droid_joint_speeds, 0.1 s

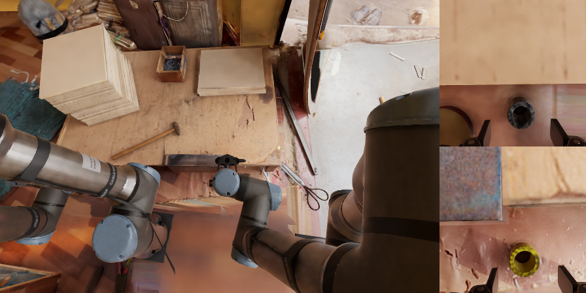R joints -9 -109 -143 -16 80 74, 236 36 69, 17 2 -98, 11 -99 0, 65. L joints 0 -107 -146 -16 80 83, 182 648 68, 17 2 -98, 11 -99 0, 66. Camera 81 -2 886, 36 11 -92, 14 -99 -7

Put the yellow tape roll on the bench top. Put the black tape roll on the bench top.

[-0.03, -0.27, 0.02, 0.25, 0.00, -0.03, 0.25, -0.03, -0.27, 0.02, 0.26, 0.00, -0.03, 0.25]
